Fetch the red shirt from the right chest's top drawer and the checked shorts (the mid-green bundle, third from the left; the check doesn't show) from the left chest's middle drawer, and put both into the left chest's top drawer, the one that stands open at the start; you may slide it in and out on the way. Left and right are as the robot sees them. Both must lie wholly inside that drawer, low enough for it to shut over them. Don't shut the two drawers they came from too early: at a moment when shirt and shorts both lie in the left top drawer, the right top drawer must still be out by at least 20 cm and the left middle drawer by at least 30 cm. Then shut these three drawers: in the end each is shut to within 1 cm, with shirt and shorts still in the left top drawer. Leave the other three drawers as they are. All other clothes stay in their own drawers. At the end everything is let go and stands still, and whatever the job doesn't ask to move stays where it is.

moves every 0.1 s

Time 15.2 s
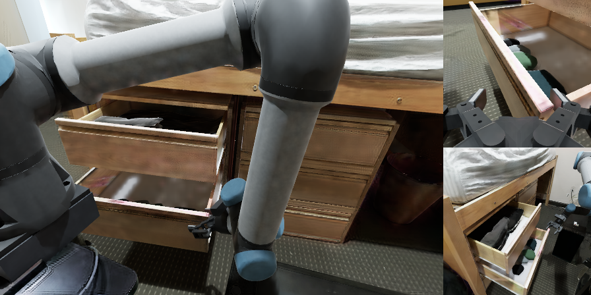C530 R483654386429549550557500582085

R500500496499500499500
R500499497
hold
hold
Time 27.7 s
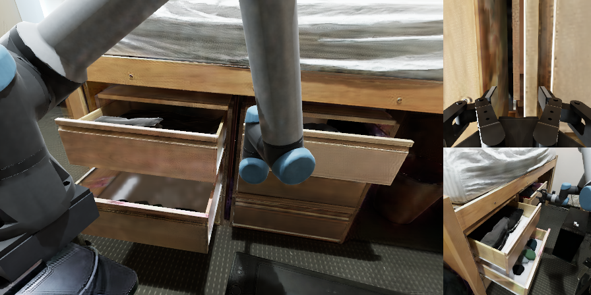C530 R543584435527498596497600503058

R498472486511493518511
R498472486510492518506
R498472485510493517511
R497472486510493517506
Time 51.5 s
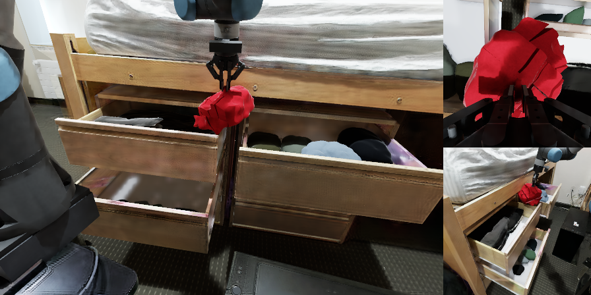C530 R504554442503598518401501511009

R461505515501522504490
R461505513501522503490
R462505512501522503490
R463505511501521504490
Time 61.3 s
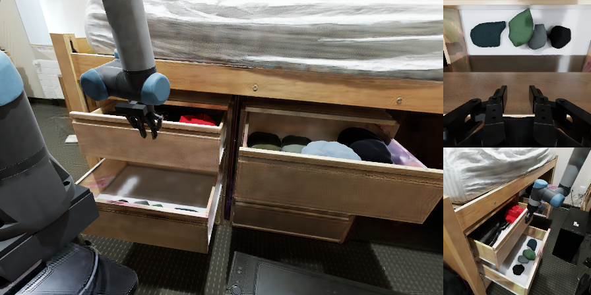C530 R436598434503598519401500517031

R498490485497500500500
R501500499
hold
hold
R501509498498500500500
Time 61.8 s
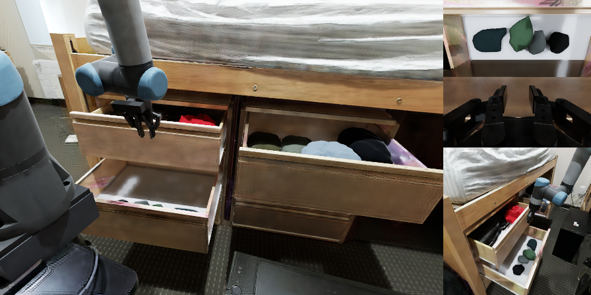C530 R436597432503598517401500517031

R500532494495500501500
R497560488492500501500
R494579480490500502500
R493577476491500501500
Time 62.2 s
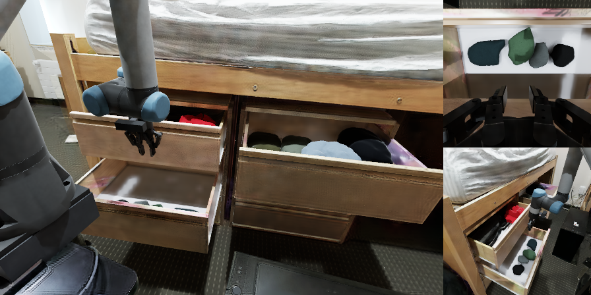C530 R435618428501600508402500517031

R494556480493500501500
R496527489497500500500
R498508497
R500501500
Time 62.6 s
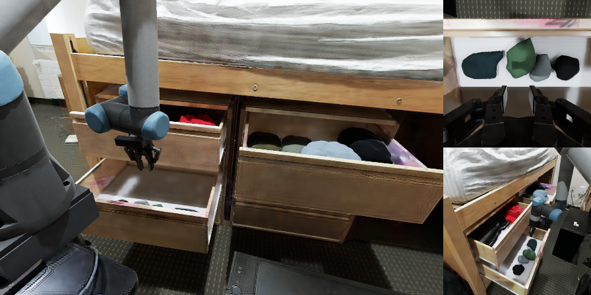C530 R433628424501600504402500517031

hold
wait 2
R500506501499502500500
R501520504498508501500
R502540507496515501500
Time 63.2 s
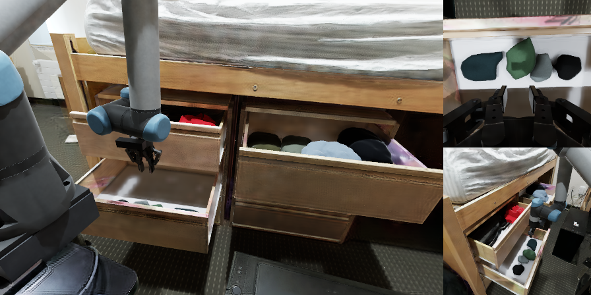C530 R434632425501600502403500523031

R501559507495522501500
R500573505494527501500
R498582500494529500500
R496583495493529500500
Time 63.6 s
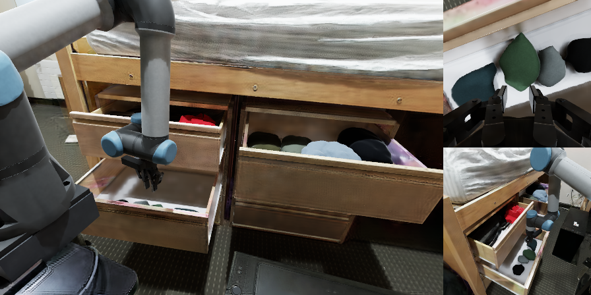C530 R434658426499600495415502553031

R494577490494526499500
R494562489495521499500
R495541491497513499500
R497518496498506500500
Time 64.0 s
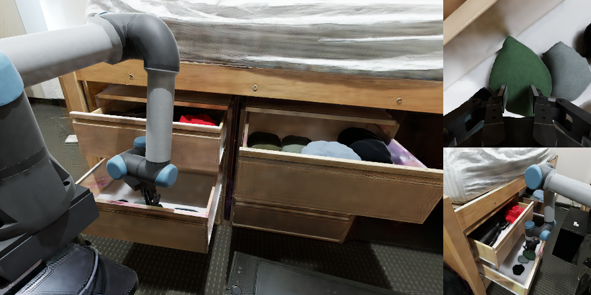C530 R432678423498599490430506571031

R499504499
hold
hold
hold
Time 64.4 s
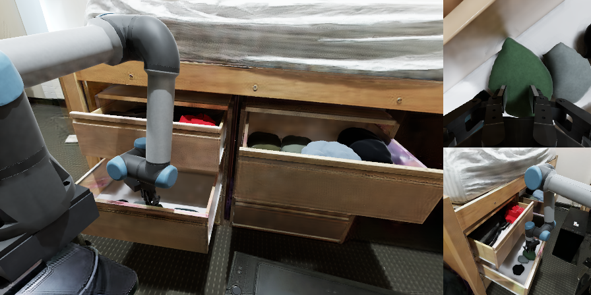C530 R432679423498599489431506572031

hold
hold
hold
hold
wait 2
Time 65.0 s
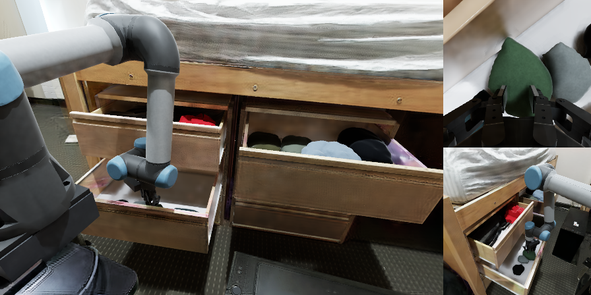C530 R432679423498599489431506572031

hold
hold
hold
hold
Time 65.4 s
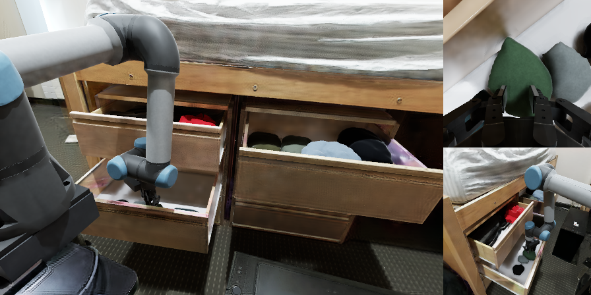C530 R432679423498599489431506572031

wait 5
R500501500
R500502499
R500503499
R499504498
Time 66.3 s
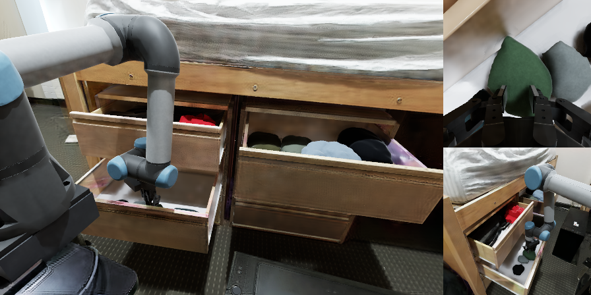C530 R432679423498599490431506572031

R499505498
R499505497
R499505497
R499505497
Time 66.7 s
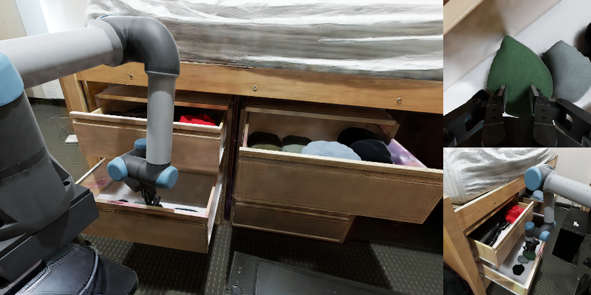C530 R432680423498599490431506572031

R499505497
R499505497
R499505497
R499505497
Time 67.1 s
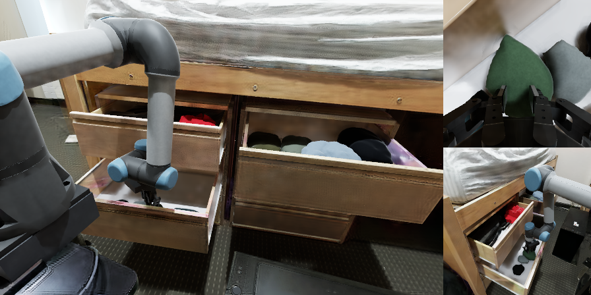C530 R432681423498599490431506572031

R499505497
R499505497
R499505497
R499505497
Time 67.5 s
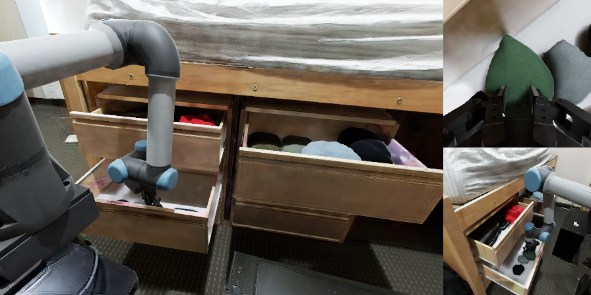C530 R432682423498599490431506572031

R499505497
R499505496
R499505496
R500500500
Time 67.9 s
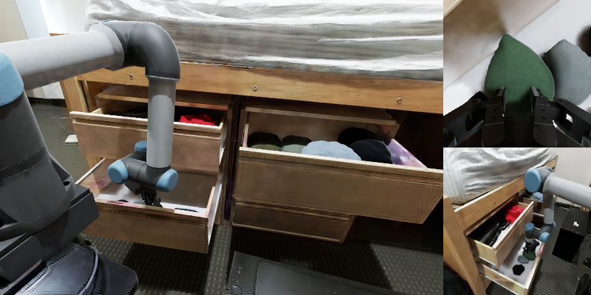C530 R432683423498599490431506572031

R500500500
hold
R499502498
R499502498
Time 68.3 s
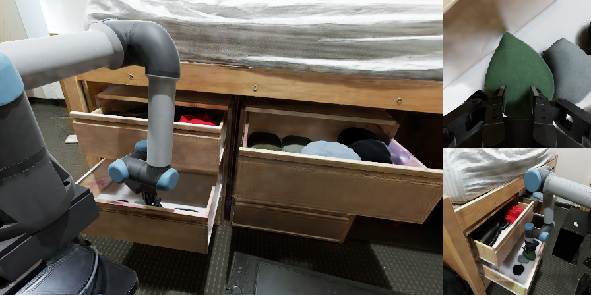C530 R432682424498599490431506572031

R499502498500500500492
R499502498500500500492
R499502498500500500485
R499502498500500500492
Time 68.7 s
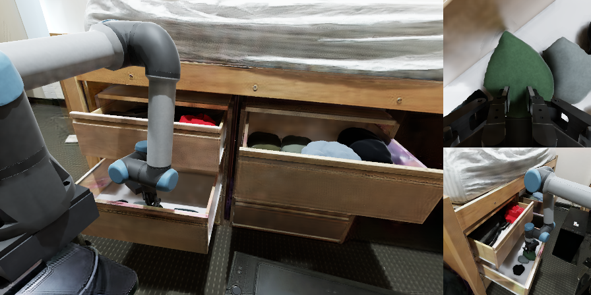C530 R432683424498599490431506572019

R499502498500500500486
R499502498500500500492
R499502497499500500485
R499502497499500500490
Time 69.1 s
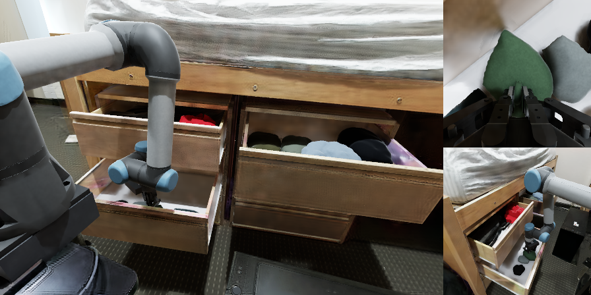C530 R432683424498600490431506572010

R499502497499500500490
R499501498500500500490
R499501498
R499501498
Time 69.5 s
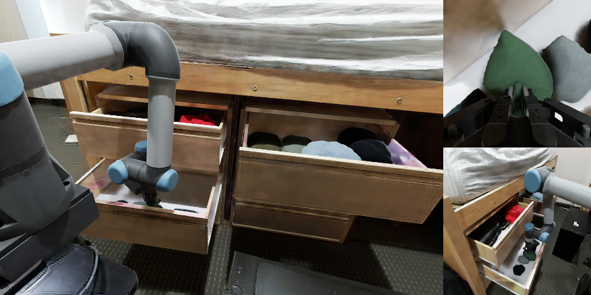C530 R432683424498600490431506572010

R499502498
R499501498
R500500500
hold
R500499500
R500498500
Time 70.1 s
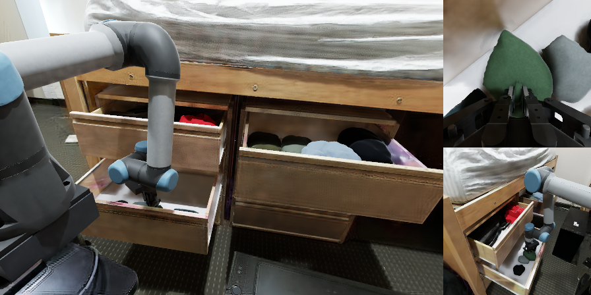C530 R432683424498599490431506572010

hold
hold
hold
hold
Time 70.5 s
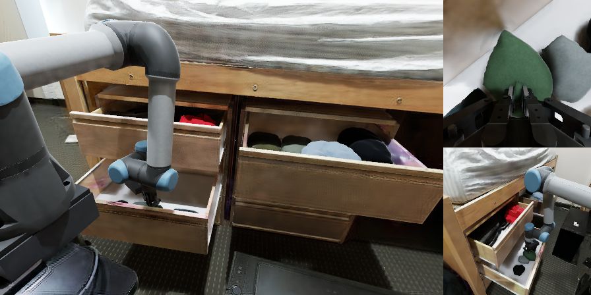C530 R432682424498599490431506572010

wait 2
R500496500
R500492500
R500469500503500500490
R500449500505499499490
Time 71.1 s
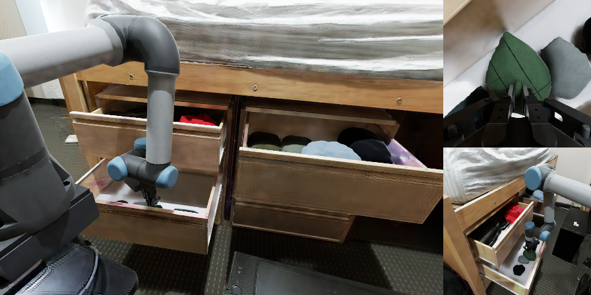C530 R432676423498600492431505572010

R497434501506496499490
R494435502506492499490
R490435503506488499490
R489435503506486499490
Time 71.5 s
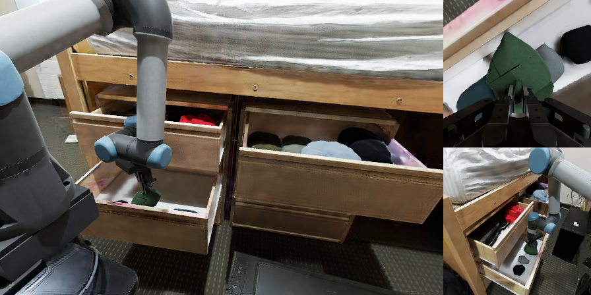C530 R430653424500600499424501565010

R486435504506485499490
R484436503506484499490
R479438503506483498490
R477439503506482498490
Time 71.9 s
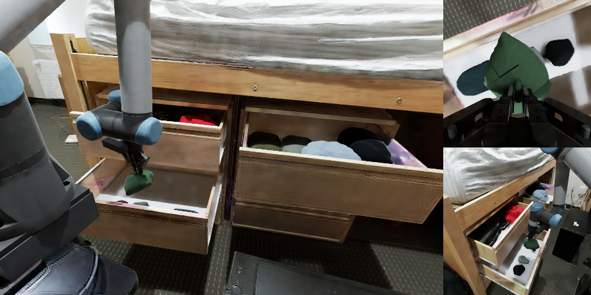C530 R424630425502600506412499548010

R473440503505482497490
R472440503505481497490
R470441503504481497490
R470442502505481497490
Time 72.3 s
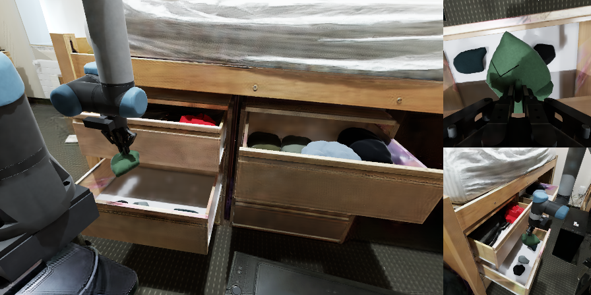C530 R414609426503599512404500527010

R469442502505481497490
R469442502505480496490
R470442504505480496490
R471441505505480496490
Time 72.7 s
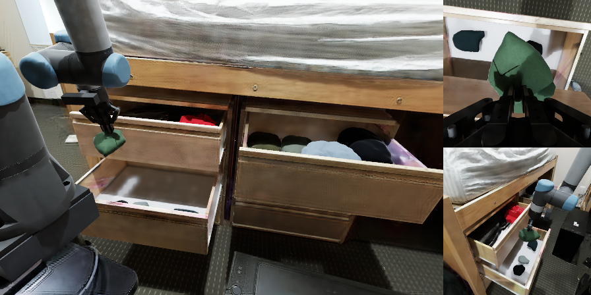C530 R403588428504598519400504503010

R478444518506481495490
R484447530508481494490
R494454546509482493490
R499459551510483493490
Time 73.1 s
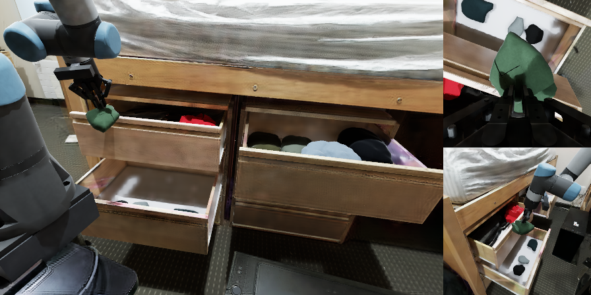C530 R399570439506595529403512481010

R503463556510484493490
R503463556511484493490
R504463557510484493490
R504463557510485492490
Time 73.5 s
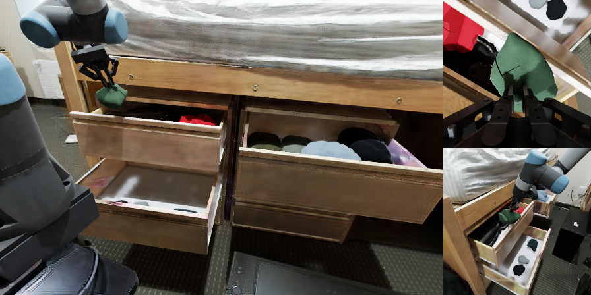C530 R401556459508590542410525464010

R503477537506490495490
R501491516503496498490
hold
hold
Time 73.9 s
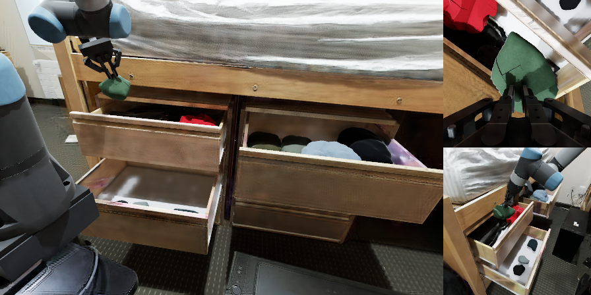C530 R401552465508588546413529460010

hold
hold
hold
hold
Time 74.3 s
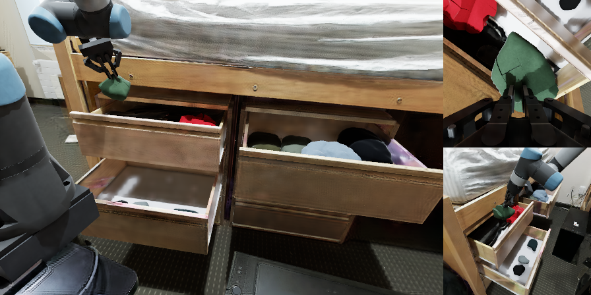C530 R401552465508588546413529460010

R501507504499500500490
R501527511494500500490
R502555520488500501490
R502581525482500502490
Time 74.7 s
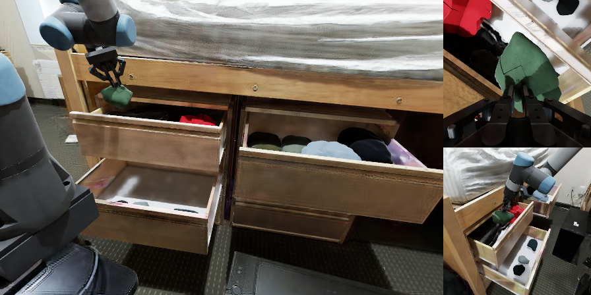C530 R402564470507592538413524458010

R503600524479500503490
R503608518478500503490
R503605509480500503490
R501588503483500503490
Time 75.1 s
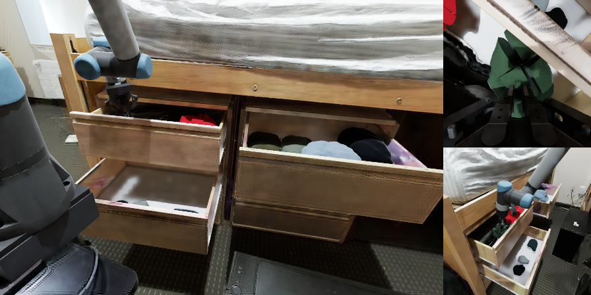C530 R403601475503599513412509454010

R501559499489500502490
R501527499495500501490
R501507499
hold
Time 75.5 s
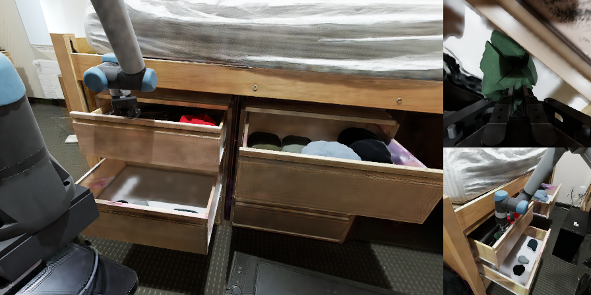C530 R403612475501600506412504453010

hold
hold
hold
hold
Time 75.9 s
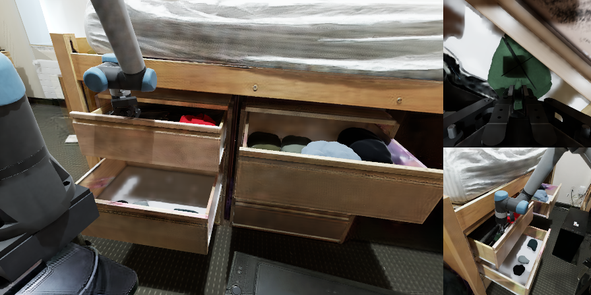C530 R403612475501600506412504453010

R500500500500500500521
R500500500500500500521
R500500500500500500521
R500500500500500500511
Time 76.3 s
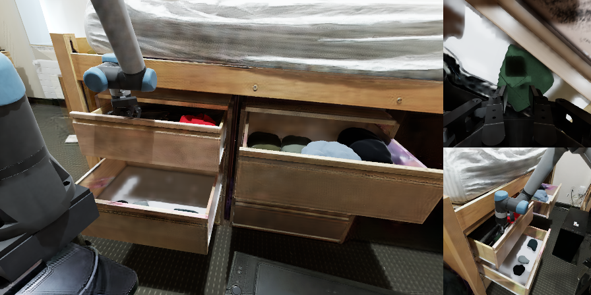C530 R403612475501600506412504453030

hold
hold
hold
hold
